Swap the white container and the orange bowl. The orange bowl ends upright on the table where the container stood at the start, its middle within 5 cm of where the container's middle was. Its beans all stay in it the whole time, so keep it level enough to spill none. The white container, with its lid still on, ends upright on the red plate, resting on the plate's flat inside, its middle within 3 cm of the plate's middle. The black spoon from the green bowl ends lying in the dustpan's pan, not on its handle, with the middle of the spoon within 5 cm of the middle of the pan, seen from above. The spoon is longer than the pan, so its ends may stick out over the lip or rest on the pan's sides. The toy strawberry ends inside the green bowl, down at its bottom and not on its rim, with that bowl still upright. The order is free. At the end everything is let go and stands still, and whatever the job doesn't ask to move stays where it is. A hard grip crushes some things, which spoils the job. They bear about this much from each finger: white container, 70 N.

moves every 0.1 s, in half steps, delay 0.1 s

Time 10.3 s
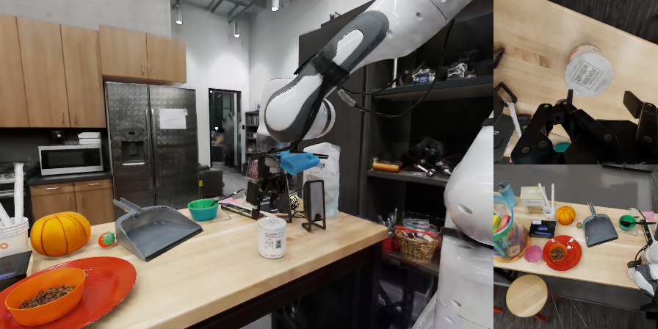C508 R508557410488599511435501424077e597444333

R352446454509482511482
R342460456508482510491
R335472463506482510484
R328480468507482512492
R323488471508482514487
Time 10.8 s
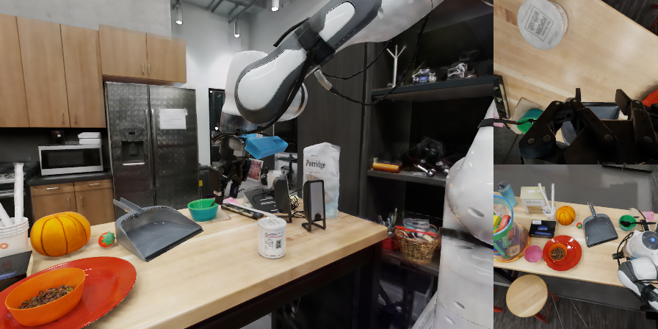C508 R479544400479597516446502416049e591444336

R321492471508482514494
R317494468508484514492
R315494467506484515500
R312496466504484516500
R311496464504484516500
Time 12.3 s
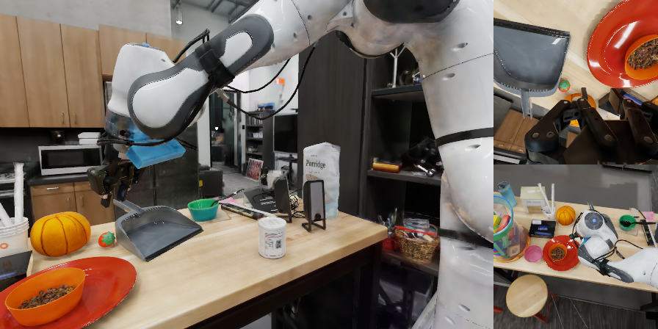C508 R421542388464592519461504408040e556453355

R494500490
R495500493
hold
hold
hold
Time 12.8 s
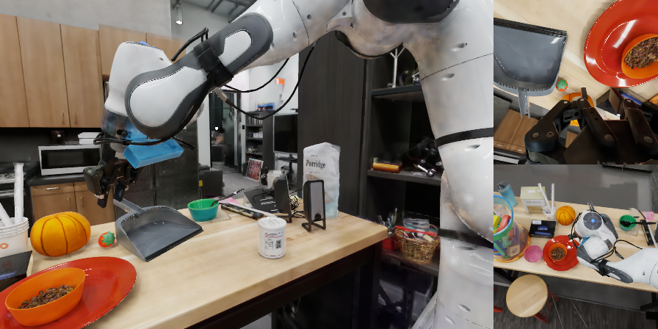C508 R420541387464591518462503408040e555454355

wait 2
R491512489494494496500
R479526476488488492500
R461560460473476483500
R449588450459464476500
R440602451452460473500
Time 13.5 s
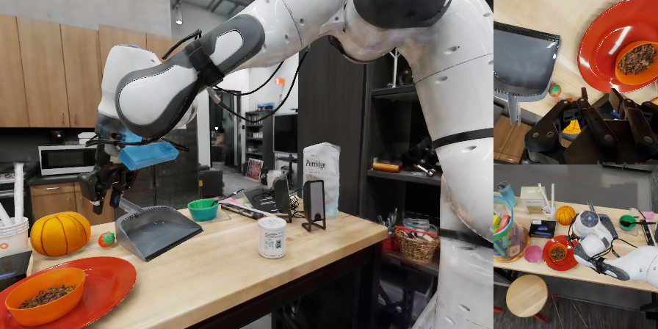C508 R418546382469595511467500406040e551457357

R433604454450460473500
R435582464459468480500
R438556467469476487500
R453526476478484494500
R466504482485490500500
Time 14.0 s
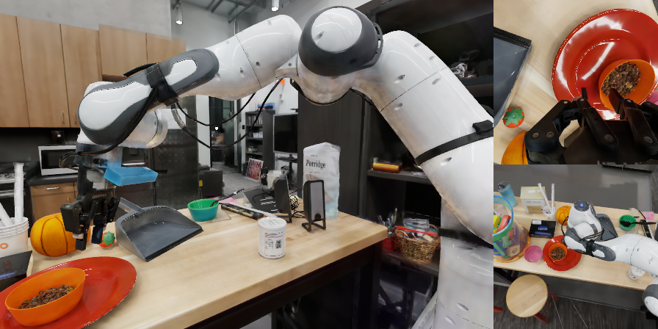C508 R411563376487598485483483403040e536472367

R478492483490494502500
R487488484493494503500
R491490484494494502500
R494492485494494502500
R495496489
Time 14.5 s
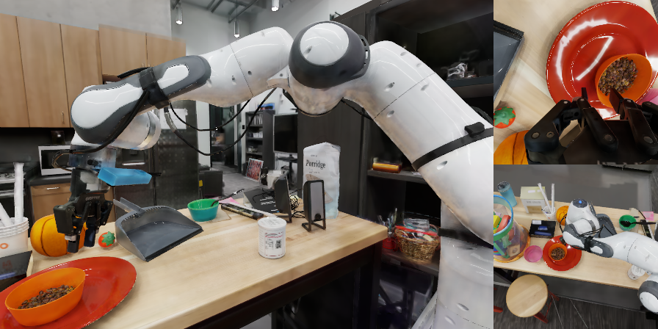C508 R408563375488597481485479403040e533477369

R496500495
hold
hold
hold
hold
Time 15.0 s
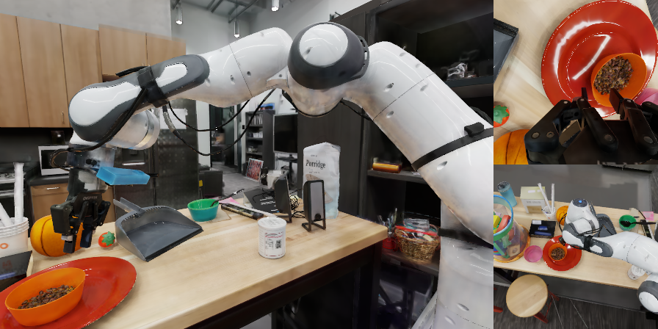C508 R408563373487597478487477404040e533477368

hold
hold
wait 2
R499512498
R496526495
R494548490
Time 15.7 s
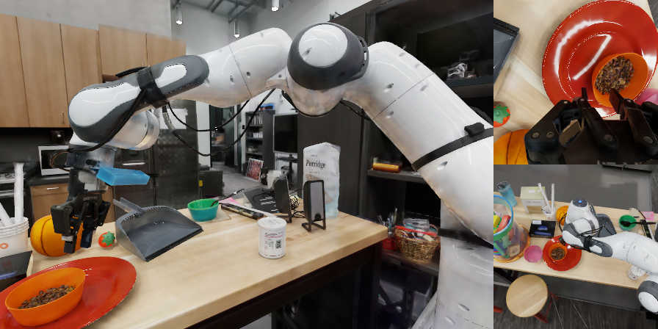C508 R408563373487597479487477404040e532478368

R490564487
R487568486
R486564488
R489550494502502506500
R492536497504502505500
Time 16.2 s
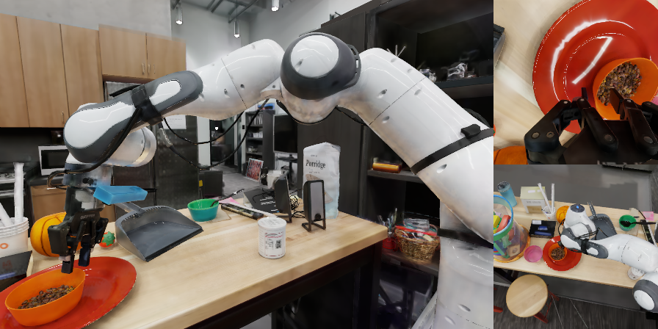C508 R407573371489597478487476404040e530481368

R496520500504502505500
R496510502504502505500
R497506503504502505500
R500504504504502505500
R500504504504502505500
R500504504504502505500
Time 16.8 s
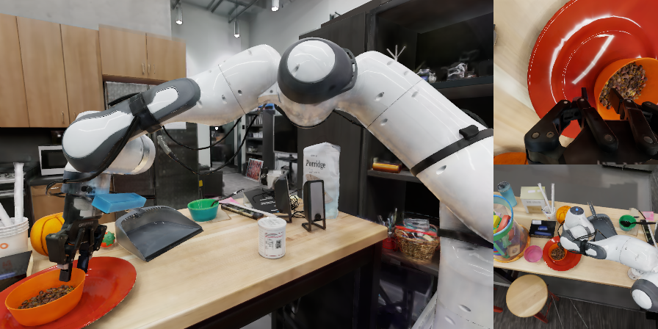C508 R406576370489597477487476404040e529483368

R503504503
R506502504
R508500503
R508496503
R508492503
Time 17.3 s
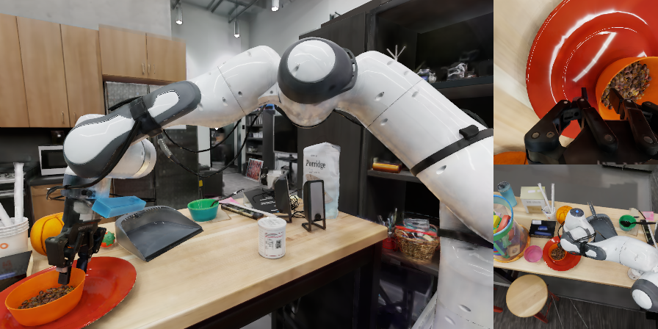C508 R406578370487597479487477404040e529482368

R505492502
R503494501
hold
R500502496
R498504496
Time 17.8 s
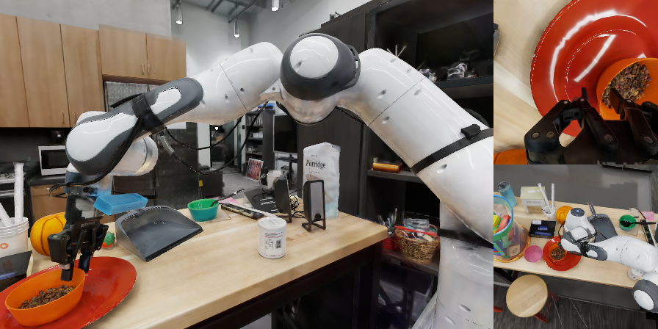C508 R406577371487597480486478403040e530481368

R498502496
hold
hold
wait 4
R498502501500500500460
R498502501500500500460
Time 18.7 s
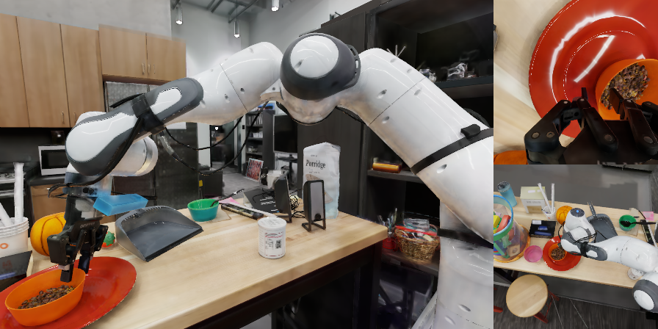C508 R407577370487597479486478403039e530481368

R498502501500500500463
R498502501500500500473
R498502501500500500482
R497502499500500500492
R501506502
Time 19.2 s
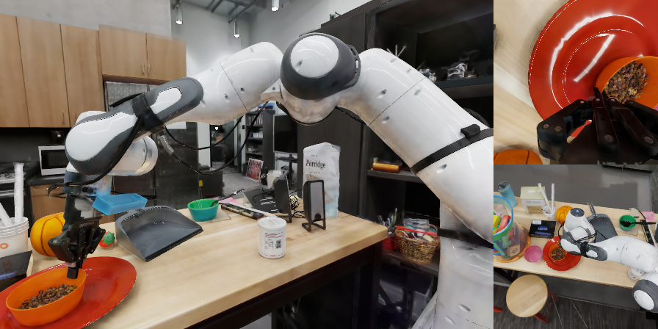C508 R406576370486597479486478404004e530481368

R501506502
R501506502
R501506502
R501506502
R501506502
R501506502
R501486502
R502466504
R519444514499502498497
R535424526
R573416550499506498497
R607416563497508499497
